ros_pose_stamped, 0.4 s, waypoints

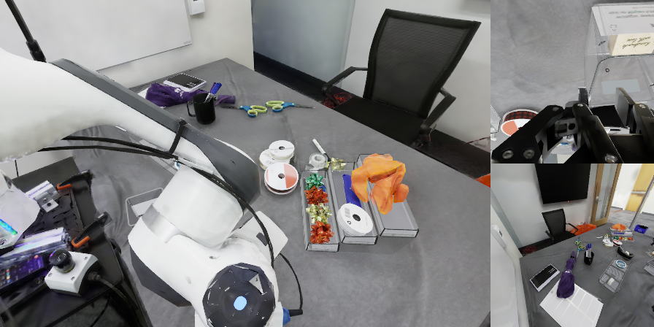R 405 -429 93, 27 59 -76, -83 54 13, 35. Camera 267 -737 620, 40 64 -66, 82 -57 -7
pose: {position: {x: 0.4049, y: -0.4291, z: 0.0927}, orientation: {x: -0.425, y: 0.835, z: 0.216, w: 0.274}}
gripper: {position: 0.0345}

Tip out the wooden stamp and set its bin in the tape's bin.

pose: {position: {x: 0.4039, y: -0.4419, z: 0.0720}, orientation: {x: -0.414, y: 0.847, z: 0.208, w: 0.260}}
gripper: {position: 0.0343}
